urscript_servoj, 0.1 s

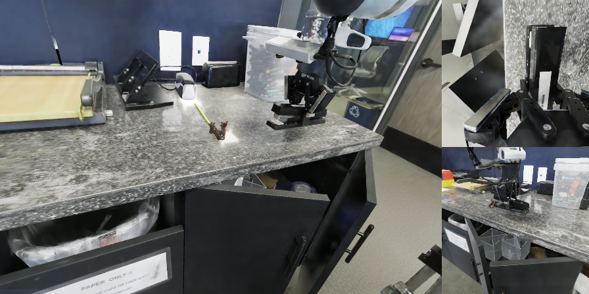R joints 4 42 -4 -91 3 132 90, 700 3 71, -1 0 -100, 100 -3 -1, 36. Camera 346 422 272, 74 -43 -52, -44 -89 10
servoj([0.0667, 0.7249, -0.0717, -1.5800, 0.0442, 2.3079, 1.5786])
rq_move(145)

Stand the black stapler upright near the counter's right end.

servoj([0.0414, 0.7446, -0.0797, -1.5497, 0.0524, 2.3042, 1.5433])
rq_move(255)
